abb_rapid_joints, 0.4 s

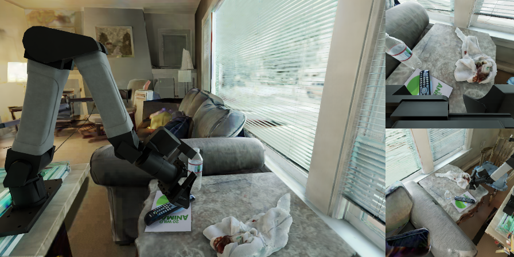R joints -3 111 36 29 -12 -11, 373 9 131, 69 18 -70, 23 -97 -2, 70. Camera 281 -484 504, 25 93 -28, 97 -26 0
MoveAbsJ [-3.0,110.5,35.7,29.0,-12.3,-10.6], vmax, fine, tool0;
g_MoveTo 70.4;

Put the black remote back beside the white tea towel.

MoveAbsJ [5.8,115.3,27.1,47.2,-11.7,-9.0], vmax, fine, tool0;
g_MoveTo 64.7;
